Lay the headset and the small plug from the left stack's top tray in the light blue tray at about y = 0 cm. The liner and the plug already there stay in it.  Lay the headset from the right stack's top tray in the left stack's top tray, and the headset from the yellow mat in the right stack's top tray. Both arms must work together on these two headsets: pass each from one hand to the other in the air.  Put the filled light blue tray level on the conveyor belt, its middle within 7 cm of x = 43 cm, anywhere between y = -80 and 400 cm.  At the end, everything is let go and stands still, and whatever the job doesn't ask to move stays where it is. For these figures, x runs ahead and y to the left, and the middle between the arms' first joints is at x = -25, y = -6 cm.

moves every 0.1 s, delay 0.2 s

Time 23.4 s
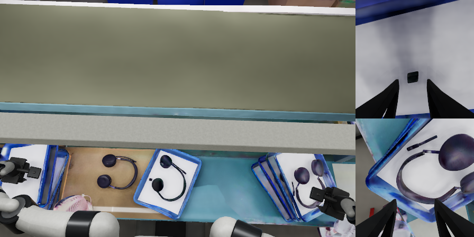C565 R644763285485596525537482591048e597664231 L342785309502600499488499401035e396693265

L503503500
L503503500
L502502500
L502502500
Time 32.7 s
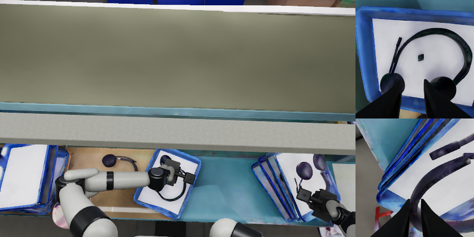C565 R630764287486597522540485590014e594659225 L502793314530595508470517406027e416710282

R454457526498503507490 L483488497500501472500
R447462524497501510490 L480484498500501472500
R444465523496501512490 L479483497500501473500
R441473520494502514490 L475481498500500473500
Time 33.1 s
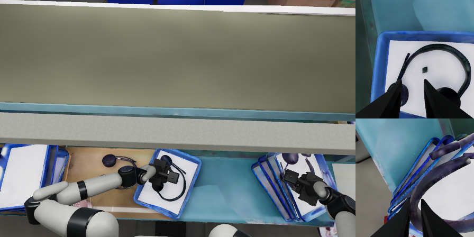C565 R611749297476596518543494590014e591655218 L498786314566575506476529407027e401707268

R438478519493501515490 L476477498500501472500
R431485517492500518490 L474474498500501472500
R430488515492501520490 L474472498500501472500
R430493512491501521490 L476473497500502475500
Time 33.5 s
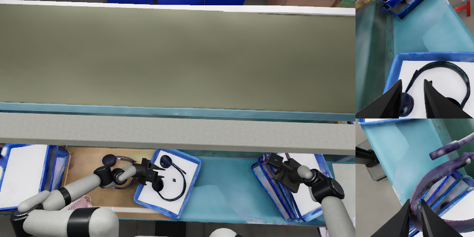C565 R588741303458590509546512588014e591655220 L489775313591542504487537408027e396706261

R430497511490501522490 L477475497500502478500
R428499510490500522490 L484482498500501485500
R428500508489500522490 L490490499500501491500
R428501508489501523490 L496495499500501496500
